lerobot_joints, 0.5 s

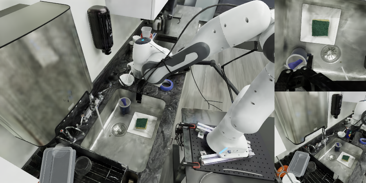R joints -28 -3 14 -134 3 130 -14, 482 -115 196, 1 3 -100, 5 100 3, 88. Camera 422 471 867, 9 -68 -73, -99 -14 0
{"j1.pos": -28.2, "j2.pos": -3.0, "j3.pos": 14.1, "j4.pos": -134.0, "j5.pos": 3.2, "j6.pos": 130.4, "j7.pos": -14.1, "grip.pos": 100}

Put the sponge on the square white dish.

{"j1.pos": -27.0, "j2.pos": -3.9, "j3.pos": 14.1, "j4.pos": -130.7, "j5.pos": 1.6, "j6.pos": 126.2, "j7.pos": -11.8, "grip.pos": 100}
